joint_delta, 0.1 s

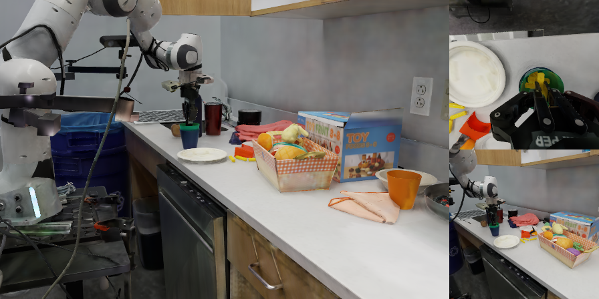R joints 22 32 17 -96 -8 128 41, 543 410 90, -3 5 -100, 1 100 5, 12. Camera 90 -1118 372, 36 91 -23, 93 -37 0

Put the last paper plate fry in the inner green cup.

R502493496484493526505515
